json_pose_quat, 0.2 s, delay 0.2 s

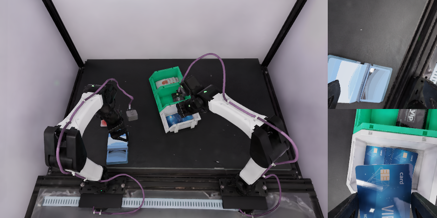R 312 -57 154, 30 27 -91, 45 -89 -12, 53. L 201 213 145, -23 -36 -90, -86 -37 36, 86. Camera -170 11 970, 51 3 -86, 2 -100 -2
{"right": {"position": [0.312, -0.057, 0.154], "rotation": [0.102, -0.954, -0.216, -0.180], "gripper": 0.053}, "left": {"position": [0.201, 0.213, 0.145], "rotation": [0.219, 0.827, -0.518, -0.003], "gripper": 0.086}}

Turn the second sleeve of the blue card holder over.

{"right": {"position": [0.298, -0.043, 0.188], "rotation": [0.227, -0.878, -0.303, -0.293], "gripper": 0.051}, "left": {"position": [0.201, 0.173, 0.178], "rotation": [0.366, 0.852, -0.375, 0.017], "gripper": 0.087}}
